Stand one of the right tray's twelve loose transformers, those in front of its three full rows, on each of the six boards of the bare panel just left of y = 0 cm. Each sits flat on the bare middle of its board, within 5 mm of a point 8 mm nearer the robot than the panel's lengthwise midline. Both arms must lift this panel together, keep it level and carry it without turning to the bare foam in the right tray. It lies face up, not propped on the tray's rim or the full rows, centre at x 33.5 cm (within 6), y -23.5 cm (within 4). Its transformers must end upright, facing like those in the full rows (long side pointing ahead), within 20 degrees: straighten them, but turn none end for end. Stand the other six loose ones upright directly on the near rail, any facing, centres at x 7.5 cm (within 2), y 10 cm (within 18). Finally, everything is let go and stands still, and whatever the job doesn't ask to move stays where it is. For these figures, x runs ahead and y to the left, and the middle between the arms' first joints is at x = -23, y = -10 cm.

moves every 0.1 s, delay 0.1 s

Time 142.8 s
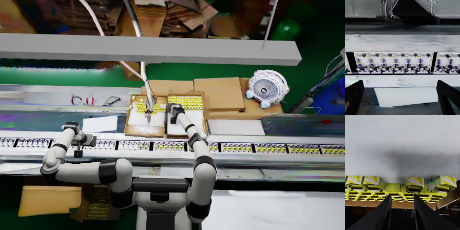C561 R512816442515577562401507515028e535734341 L375795358499600500400499502089e389698297

R500500501
hold
hold
hold
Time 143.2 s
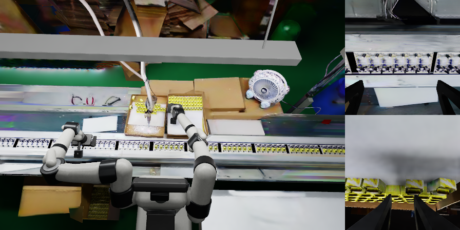C561 R512816442514577562401506515028e535734340 L375795358499600500400499502089e389698297

R502501500
R505503500
R506503496
R506503492498501499500
R507502489497501499500
R507502488497501499500
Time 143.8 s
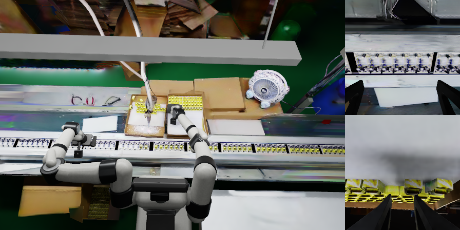C561 R512816441513577562401505515028e538735340 L375795358499600500400499502089e389698297

R509503488496501499500
R508502489496501500500
R506495493
R504489496
